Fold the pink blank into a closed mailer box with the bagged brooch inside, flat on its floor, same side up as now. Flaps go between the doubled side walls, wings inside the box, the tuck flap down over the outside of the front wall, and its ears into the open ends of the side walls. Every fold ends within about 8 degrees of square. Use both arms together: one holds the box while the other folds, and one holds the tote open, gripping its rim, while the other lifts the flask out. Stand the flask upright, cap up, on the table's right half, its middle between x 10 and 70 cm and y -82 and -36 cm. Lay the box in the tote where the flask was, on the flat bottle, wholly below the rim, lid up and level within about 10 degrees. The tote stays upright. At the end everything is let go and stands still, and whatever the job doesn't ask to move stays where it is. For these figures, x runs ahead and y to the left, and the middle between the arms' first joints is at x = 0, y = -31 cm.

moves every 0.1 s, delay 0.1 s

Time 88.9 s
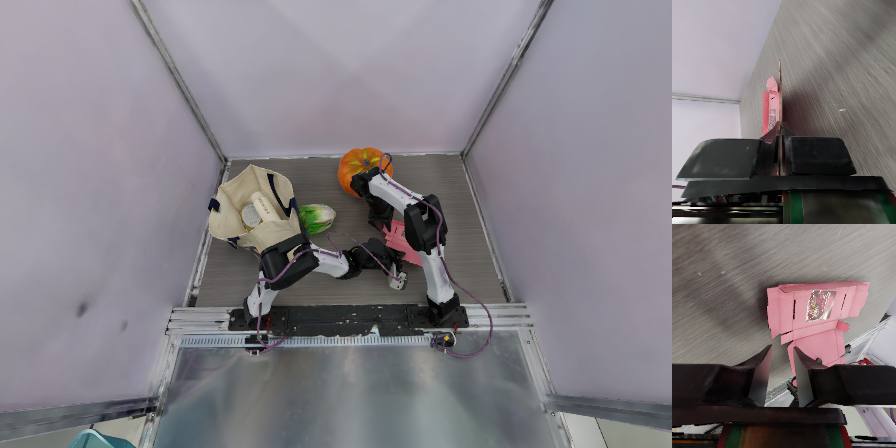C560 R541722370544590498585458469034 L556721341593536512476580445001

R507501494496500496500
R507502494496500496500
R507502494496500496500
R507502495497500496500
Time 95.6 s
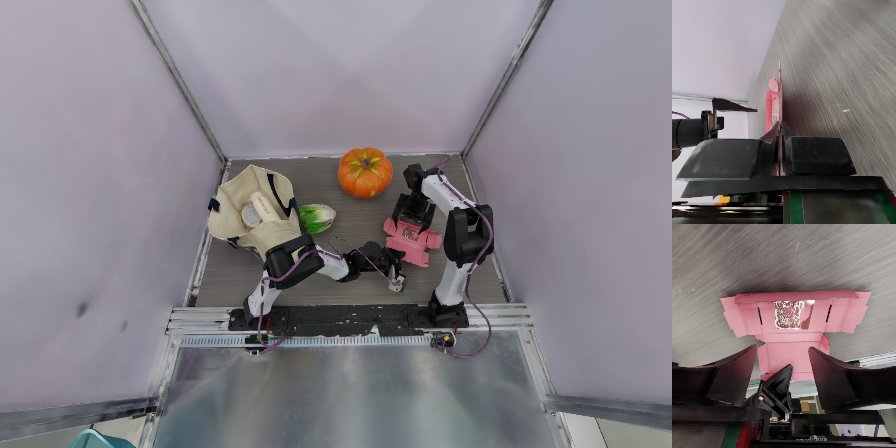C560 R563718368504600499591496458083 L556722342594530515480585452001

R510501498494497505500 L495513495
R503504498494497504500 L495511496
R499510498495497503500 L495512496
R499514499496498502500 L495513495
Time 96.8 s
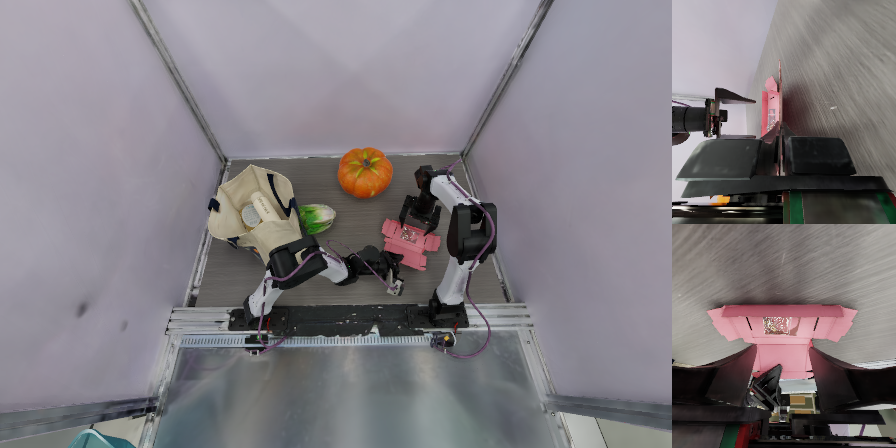C560 R567721369499600497592500460083 L555726340594531515479586453001

R500513497496500500500
R500512496496500501500
R500511495495500501500
R500511495495500500500
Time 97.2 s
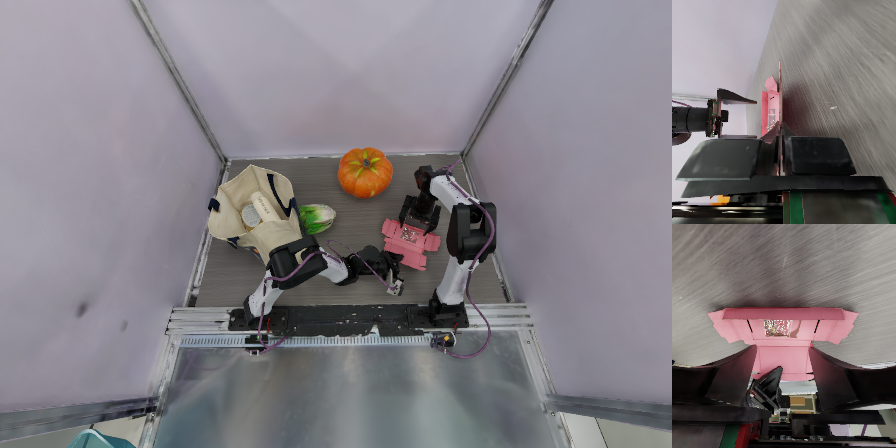C560 R567722369499600497592500460083 L555726340594531515479586453001

R500510495496500500500
R500506496
R500502498
hold
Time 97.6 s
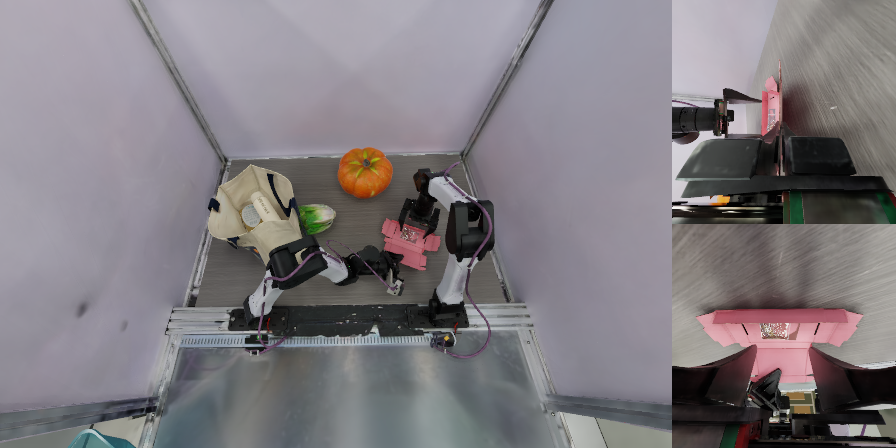C560 R567725368499600493592499460083 L555726340594531515479586453001

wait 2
R500488501
R500476501
R494476501500499497500
R489478502501498494500
R476485500502496487488 L500497501498500501499
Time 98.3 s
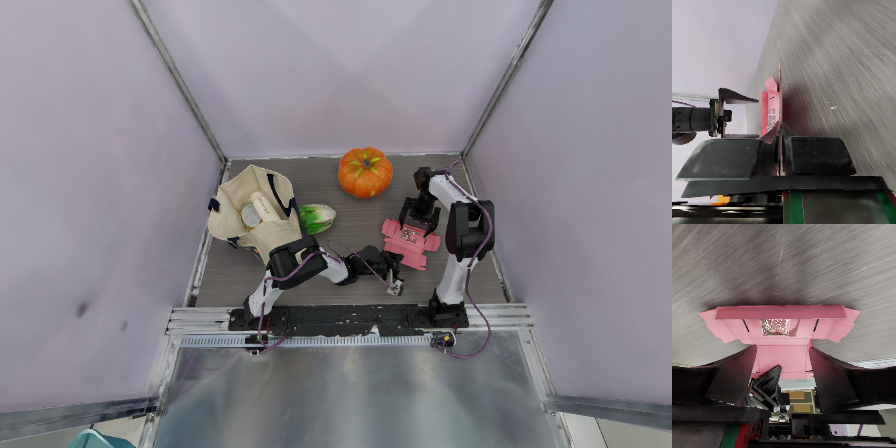C560 R567723368499600493592498461083 L555726340594531515479586453001

R466489498503495479488 L501493502497500502499
R460490500504495474479 L501489503495500502499
R462491502505496471487 L502483504494500502499
R469493503505498470480 L503481503492500502499
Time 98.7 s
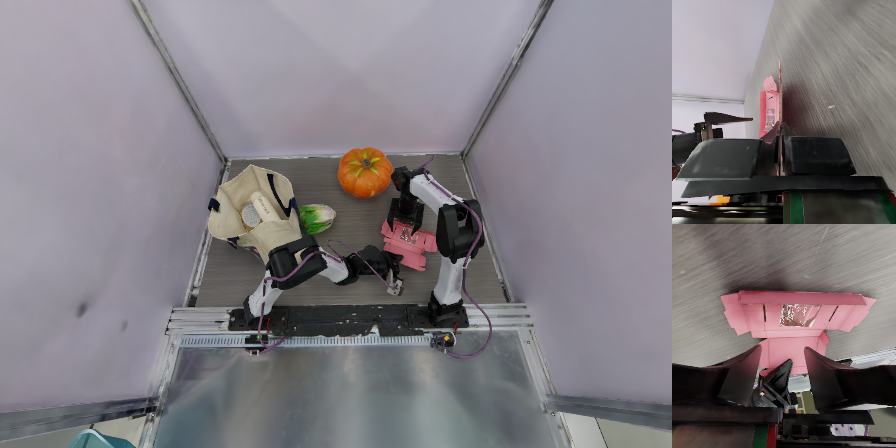C560 R554721367513599495595486471065 L555726340593533515477585452001

R476493502505500470488 L503480501492501501499
R485491501505501475491 L503480502493501500499
R491489500505501478493 L503482502495501499499
R495487500505501480493 L503483503497501498499
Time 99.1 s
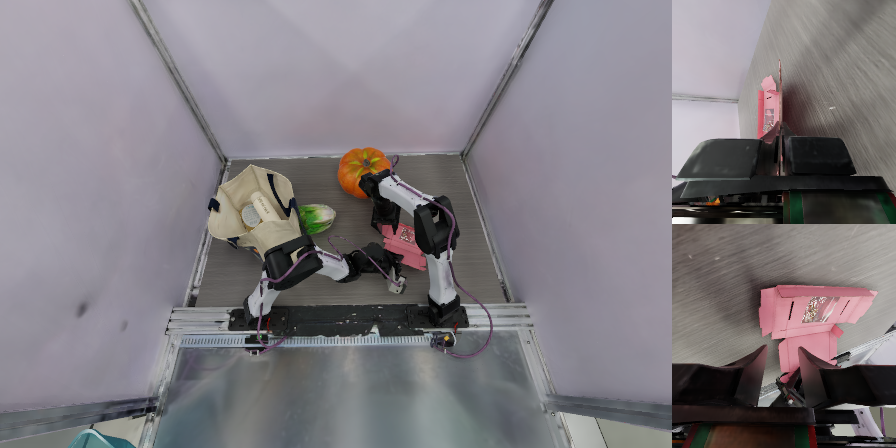C560 R543722367534594498591466475049 L555725340592538513474581447001

R498487501505501484495 L503483503498501497499
R500493500504501487500 L503484503498501497499
R505498499504501491500 L503484503498501497499
R506499501504501493500 L503484503499501497499
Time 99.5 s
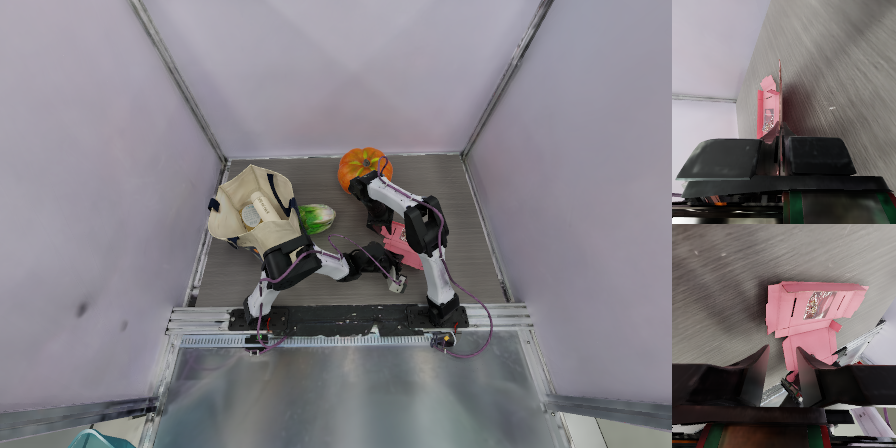C560 R540722367544590500587458475043 L555725340591539513474580445001

R506502502504501494500 L504485503500501497499
R505505501503500494500 L504488502501501497499
R505507501503500494500 L503493501
R505508502503500494500
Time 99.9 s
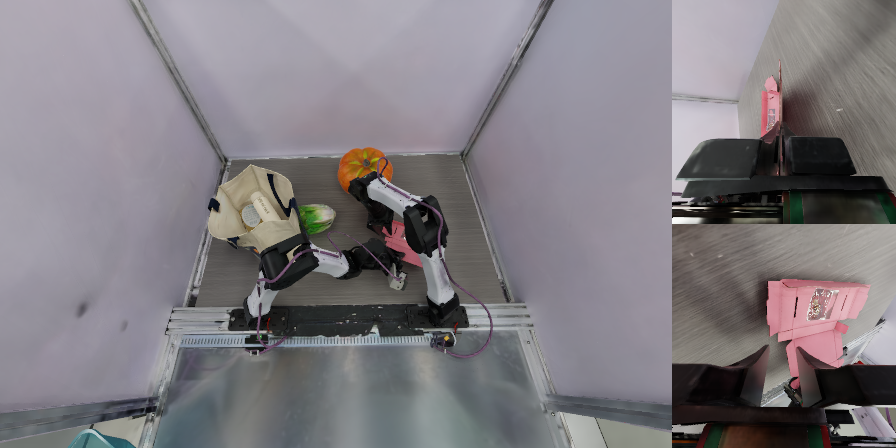C560 R540723367545590500586457474043 L556721341592537511475579445001

R504505502503500494500
R504503502503500495500
R504500501503500495500
R504499501503500495500
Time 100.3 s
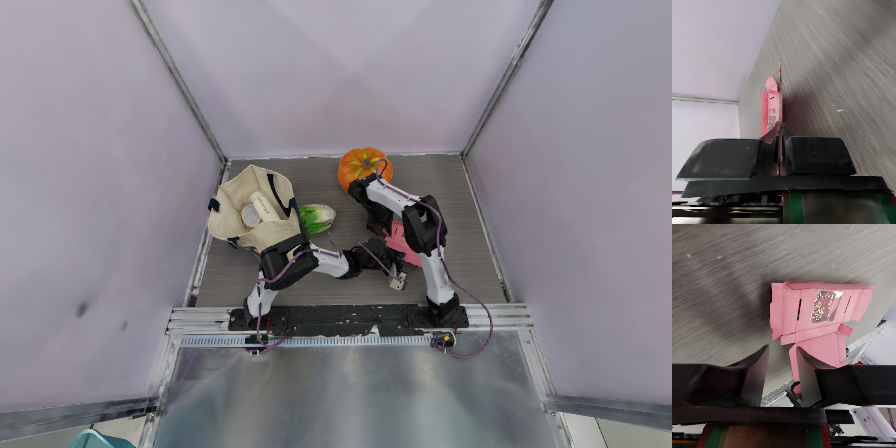C560 R540725367545589500586456474043 L556721341592537511475579445001

R505498500503500495500
R505498500503500495500
R504498500503500495500
R502498501502500497500
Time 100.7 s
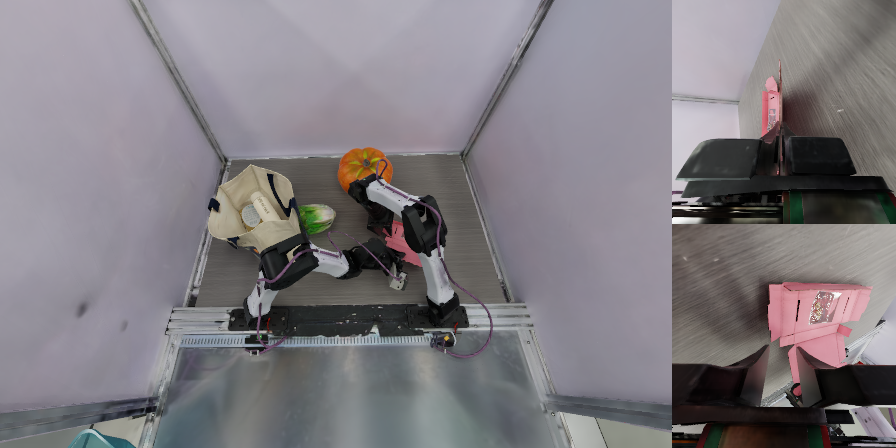C560 R541726367547588501585455474043 L556721341592537511475580445001

R501498500
hold
L499502500
L499502500
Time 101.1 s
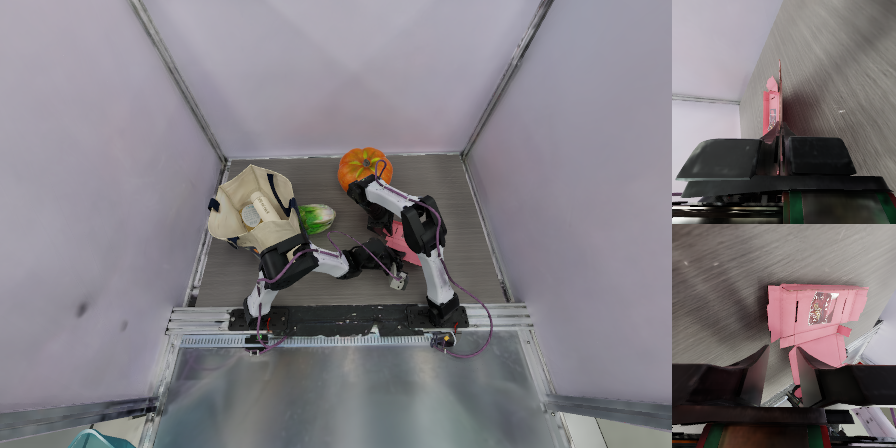C560 R541725368549587502584454473043 L556720341593536511476580445001

L499502500
L499503500
L499503500
L499503500
L499503500
L499503500
L499503500
L499503500
L499503500
L499503500
L499502500
L499503500
L499503500
R503502498500501500500 L499502500
R506504495 L499502500
R506504495 L499503500
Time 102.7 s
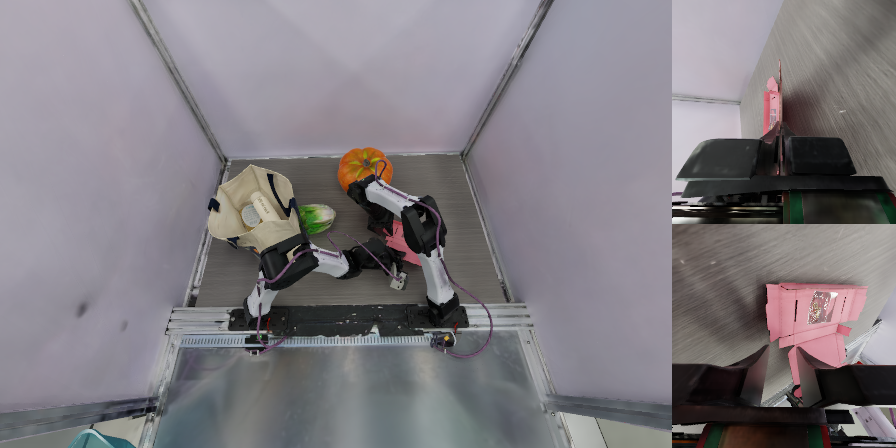C560 R542726367550587501584452473043 L556720341593536511476580445001

R505505498 L499503500
R501503503505501503500 L499502500
R501504504505501503500 L499502500
R500503504505501503500 L499502500
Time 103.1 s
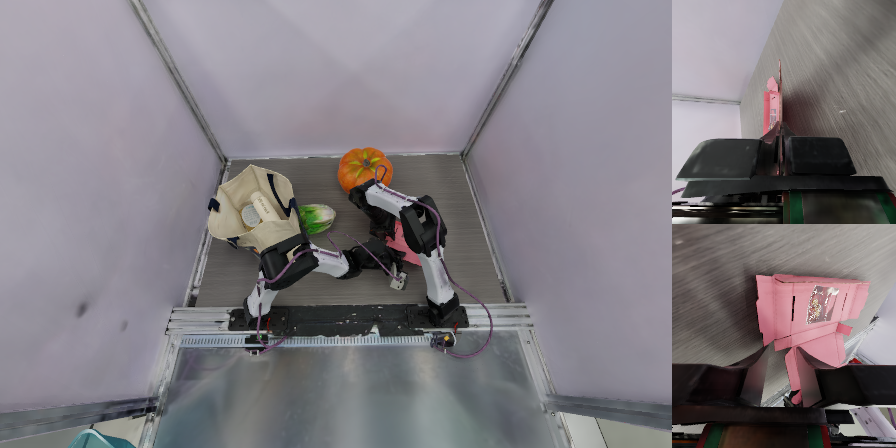C560 R544729364552586498583449475043 L556720341593536511476580445001

R500503506506501503500 L499502500
R500504505506501503500 L499502500
R500501506505501503500 L499502500
R499498507506501503500 L499502500
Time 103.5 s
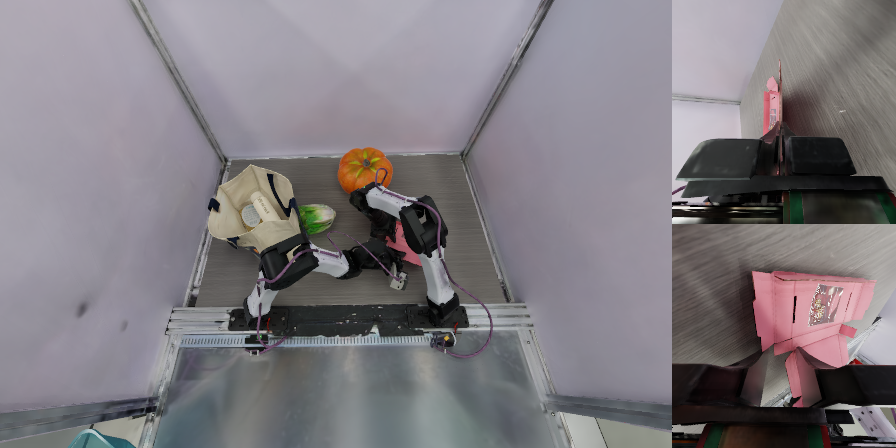C560 R545731362552585498583449475043 L556720341593536511476580445001

R498497508506501503500
R498497508505501503500
R498497508505501503500
R498497508505501503500
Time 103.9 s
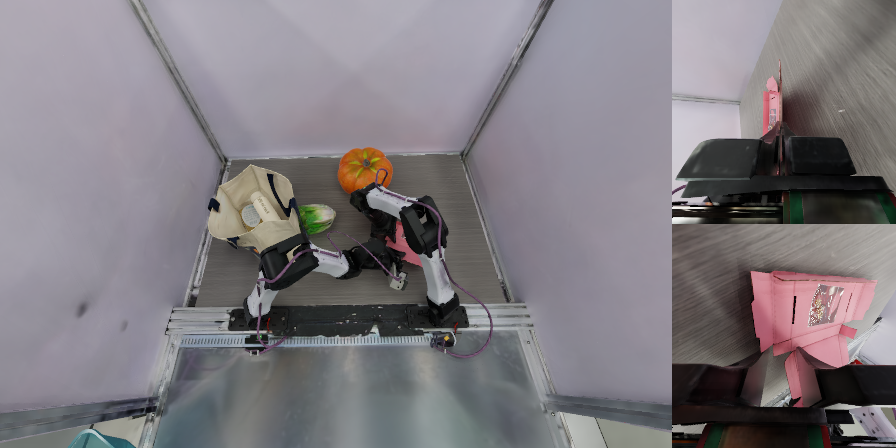C560 R545731362551586499583450475043 L556720341593536511476580445001

R498497507505501503500
R500497505503501502500
R501498502
hold
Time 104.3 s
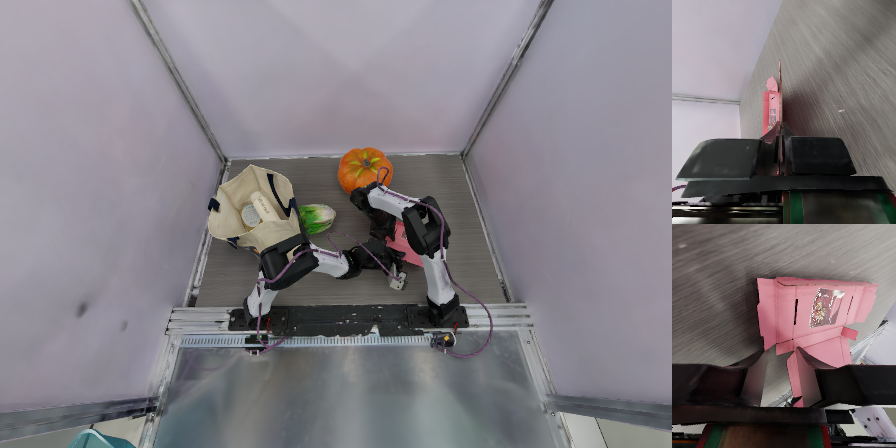C560 R544730364549587502584453472043 L556720341593536511476580445001

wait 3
R504500498
R507500496
R507500497
R505498499
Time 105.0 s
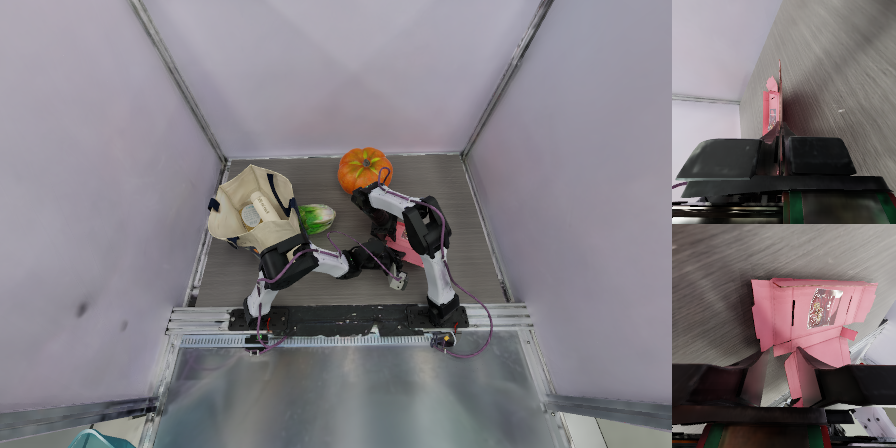C560 R546731363549587501584453472043 L556720341593536511476580445001

R500492503501499500485
R497486504501499500485
R498483504501498500480
R499480504500498500489
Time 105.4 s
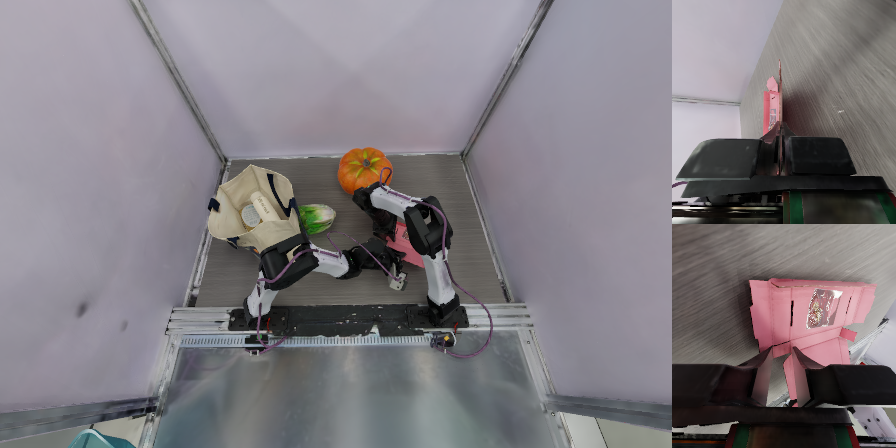C560 R546730364549587501584453471028 L556720340593536510475580446001

R502480502500498499483
R505481500499499499489
R505484500503500507490
R504487501506501514500
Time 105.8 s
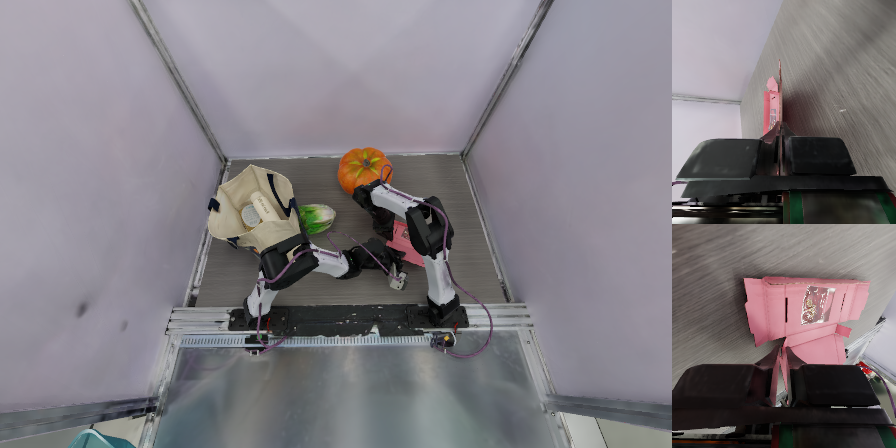C560 R546727364549587501584454471009 L556720341593536512476581446001

R503490501509502521492
R498495502510502525495
R497499501509500525500 L499505498
R497500500509500525500 L498507499498499503499
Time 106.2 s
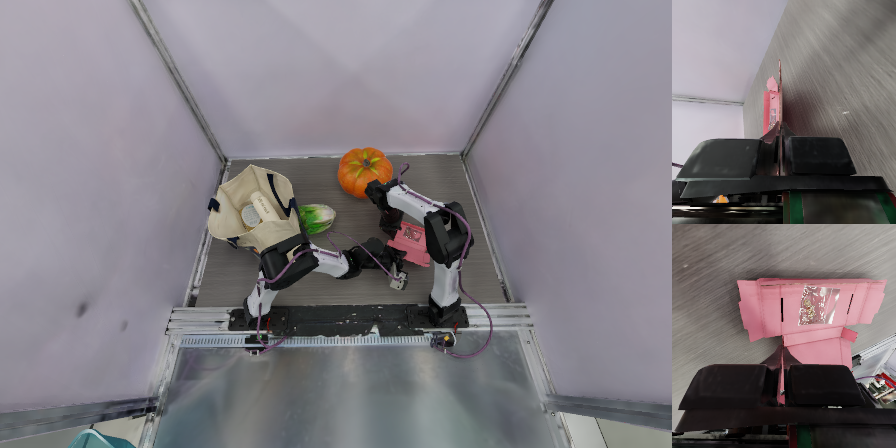C560 R549724364533594509589473462001 L556719341594533511477582447001

R496501501506499519500 L498507499498499503499
R495500502503497512500 L498506499498499503499
R494500502500496506514 L498506499498499503499
R494500502500496503508 L498506499498499502499
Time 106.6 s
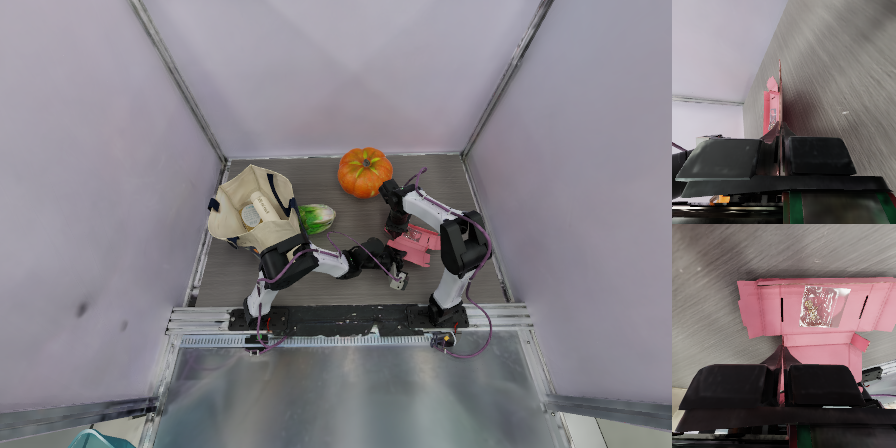C560 R549724364517597515590490458002 L556719341593534511477582447001

R495500501499497502507 L498505498
R496500501499497502500 L502497499
R496500501500497502500 L504492499501501496499
R496500501 L505491499502501496499
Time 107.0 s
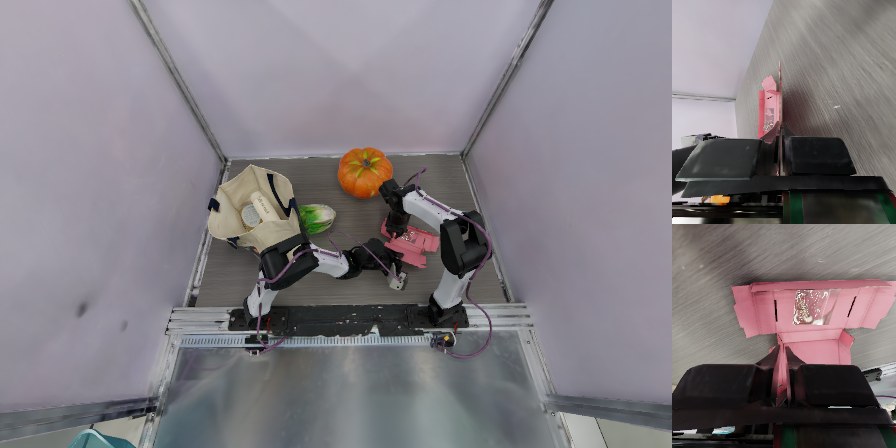C560 R549724363516598514591491460009 L555723341591539512474578444001

R497500502 L505491499502502496499
R498500501500500501507 L505491500502501496499
R499500501500500500507 L504492499502501496499
R499500501500500500506 L503494499502501497499
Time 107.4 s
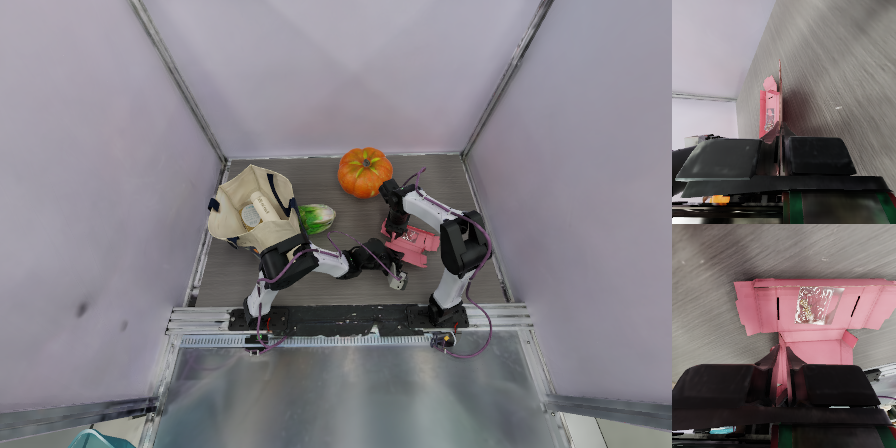C560 R549724363514598514592492462012 L555722341592538512475579444001

L502496499
hold
hold
R500489503500500500505
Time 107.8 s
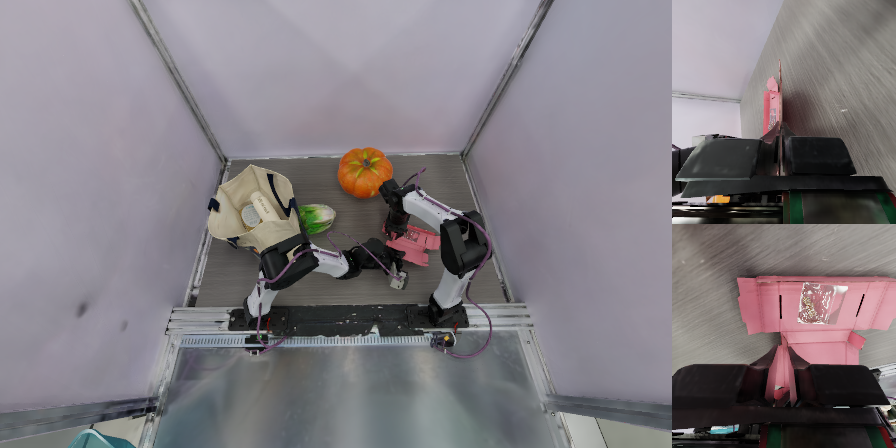C560 R549724363514598514592492462015 L556720341593535513477580445001

R499478505500500500505 L500501499
R499474507501500500505
R501476504
R514488499494501502521
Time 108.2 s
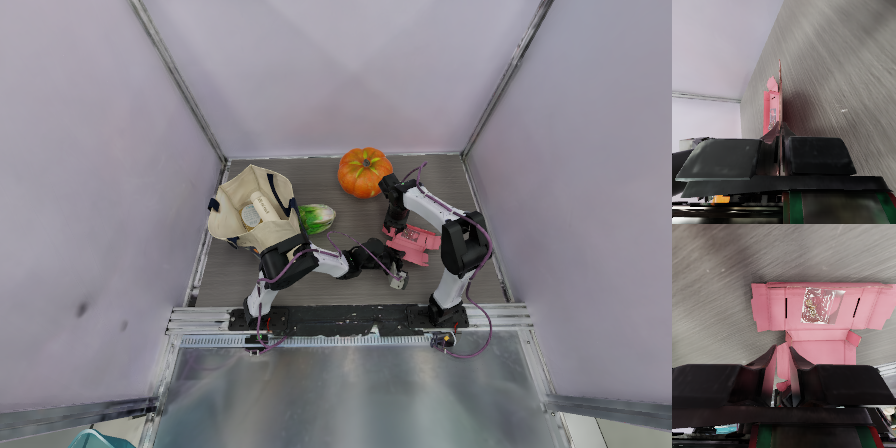C560 R547718366513598517592494462020 L556720341593535513477580445001

R525494497490501504520
R537499500486501508540 L499504498501501500499
R542502501484500510536 L499506498502501500499
R537505500483498511528 L499508498503501499499
